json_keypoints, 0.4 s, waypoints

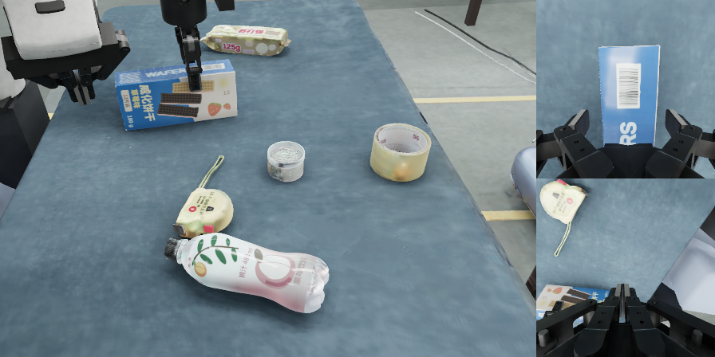R 336 -156 222, -13 40 -91, -95 -31 1, 1. L 437 128 84, 0 0 -100, 17 -98 0, 85. Camera 524 -667 506, 5 76 -65, 100 -7 0
{"right": {"points": [352.4, -204.7, 330.8, 346.4, -153.1, 222.1, 326.1, -159.6, 222.2]}, "left": {"points": [437.1, 127.9, 204.0, 446.5, 76.3, 84.0, 428.4, 179.3, 83.9]}}

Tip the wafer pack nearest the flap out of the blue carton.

{"right": {"points": [350.6, -205.0, 331.8, 344.6, -153.6, 223.1, 325.2, -159.9, 223.1]}, "left": {"points": [444.7, 127.3, 196.4, 453.1, 75.7, 76.4, 435.0, 178.7, 76.4]}}
